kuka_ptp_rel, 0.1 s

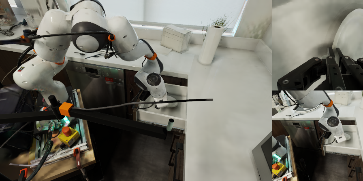R joints -40 38 28 -123 51 175 -11, 598 -127 -103, 39 23 -89, 77 45 46, 9. Camera 157 -695 615, 30 70 -65, 92 -40 0

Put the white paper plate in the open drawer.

PTP_REL {A1 -0.14, A2 0.37, A3 0.16, A4 0.16, A5 0.00, A6 0.19, A7 -0.20}
GRIP(0.0)
